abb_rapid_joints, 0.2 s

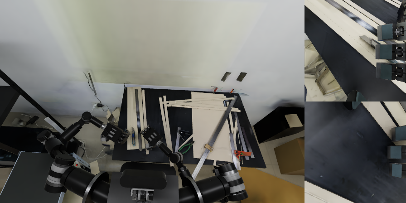R joints 95 -93 -99 -83 41 21 -67, 353 -2 21, 0 -22 -98, -99 -12 3, 74, tips -111 -53 139, -130 -136 132, -105 -158 138, -81 -177 131. L joints -112 -27 -58 87 -130 -82 -57, 359 258 86, 49 7 -87, 16 -99 2, 42, tips -110 65 132, -108 113 133, -85 132 132, -62 152 125. Camera -87 -24 1340, 54 1 -84, 5 -100 2
T_ROB_R: MoveAbsJ [95.1,-92.9,-98.6,-82.7,41.0,20.7,-66.9], vmax, fine, tool0;
T_ROB_R: g_MoveTo 74.1;
T_ROB_R: Set_thumb [-111.2,-53.4,138.6];
T_ROB_R: Set_index [-129.8,-136.3,131.5];
T_ROB_R: Set_middle [-105.5,-158.0,138.4];
T_ROB_R: Set_ring [-80.6,-176.5,131.0];
T_ROB_L: MoveAbsJ [-112.1,-27.4,-58.1,87.0,-129.6,-82.0,-57.1], vmax, fine, tool0;
T_ROB_L: g_MoveTo 42.4;
T_ROB_L: Set_thumb [-110.0,65.0,131.6];
T_ROB_L: Set_index [-108.3,112.7,132.6];
T_ROB_L: Set_middle [-84.9,132.4,132.0];
T_ROB_L: Set_ring [-62.1,151.8,124.8];

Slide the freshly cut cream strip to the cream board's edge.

T_ROB_R: MoveAbsJ [93.2,-93.5,-98.3,-84.3,40.2,21.3,-67.0], vmax, fine, tool0;
T_ROB_R: g_MoveTo 73.0;
T_ROB_R: Set_thumb [-111.4,-52.9,138.8];
T_ROB_R: Set_index [-129.4,-136.0,132.1];
T_ROB_R: Set_middle [-105.4,-157.9,138.4];
T_ROB_R: Set_ring [-81.0,-177.1,130.9];
T_ROB_L: g_MoveTo 41.9;
T_ROB_L: Set_thumb [-110.0,65.4,131.3];
T_ROB_L: Set_index [-108.3,112.8,132.7];
T_ROB_L: Set_middle [-85.3,132.9,132.1];
T_ROB_L: Set_ring [-62.5,152.3,124.9];
